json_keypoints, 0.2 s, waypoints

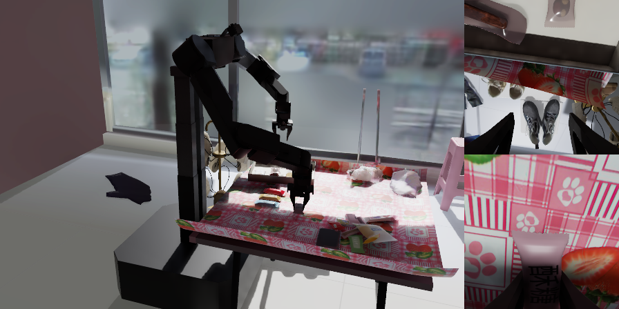R 529 -150 22, -2 -2 -100, 99 15 -2, 30. L 348 340 144, 0 0 -100, -97 -24 0, 52. Base. Camera 746 -1612 778, -30 89 -34, 95 32 0
{"right": {"points": [531.5, -148.1, 141.9, 504.3, -154.0, 22.6, 553.6, -146.8, 21.4]}, "left": {"points": [347.4, 339.4, 263.9, 313.1, 331.1, 143.7, 382.8, 348.4, 144.1]}, "base": [0.0, 0.0, 0.000]}

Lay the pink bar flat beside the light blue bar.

{"right": {"points": [515.5, -153.0, 168.9, 491.8, -160.0, 49.3, 534.8, -146.6, 48.5]}, "left": {"points": [347.5, 339.2, 264.5, 313.7, 330.6, 144.2, 383.7, 348.0, 144.9]}}
